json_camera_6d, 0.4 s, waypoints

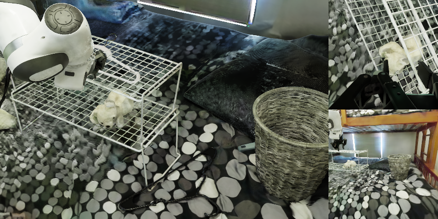R -218 -83 1039, -9 26 96, 80 -56 22, 49. Camera 968, 0 -79 -62
{"arm": {"position": [-0.218, -0.083, 1.039], "rotation": [-0.596, -0.788, 0.155, 0.798, -0.560, 0.225], "gripper": 0.049}}

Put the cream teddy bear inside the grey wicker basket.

{"arm": {"position": [-0.199, 0.006, 1.038], "rotation": [-0.292, -0.946, -0.144, 0.953, -0.300, 0.040], "gripper": 0.048}}
